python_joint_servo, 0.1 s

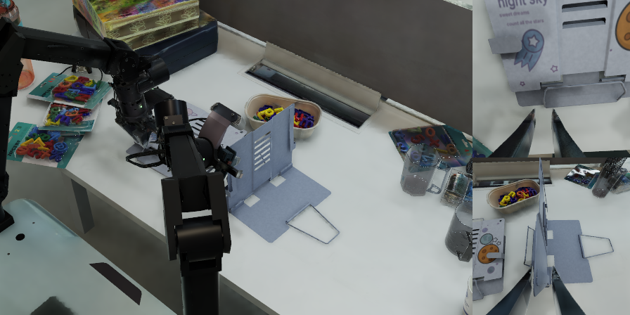R joints 50 93 71 -32 44 41, 352 -75 159, 79 -14 -60, -14 -99 5, 23. L joints -16 108 80 -55 -2 -13, 351 193 51, 9 -2 -100, -7 -100 1, 20. Camera -370 -648 1054, 57 44 -70, 62 -79 1
right.servo_j([0.870, 1.627, 1.232, -0.552, 0.766, 0.717])
right.gripper.move(0.023)
left.servo_j([-0.272, 1.882, 1.393, -0.967, -0.026, -0.220])
left.gripper.move(0.020)

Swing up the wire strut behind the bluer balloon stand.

right.servo_j([0.872, 1.628, 1.237, -0.547, 0.788, 0.721])
right.gripper.move(0.024)
